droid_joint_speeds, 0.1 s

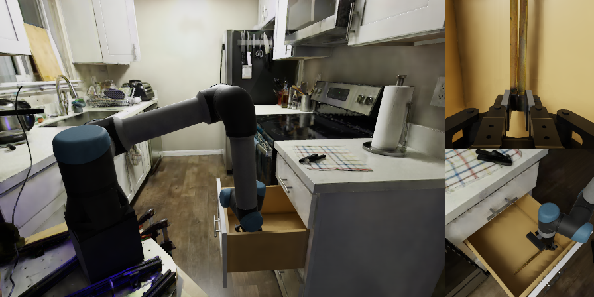R joints -207 -13 98 -166 -88 -72, 525 -105 -381, -11 10 -99, 69 -70 -15, 12. Camera -123 -589 373, 68 65 -34, 69 -72 -1

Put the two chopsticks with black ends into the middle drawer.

[0.00, 0.12, -0.10, -0.02, 0.00, 0.00, 1.00]
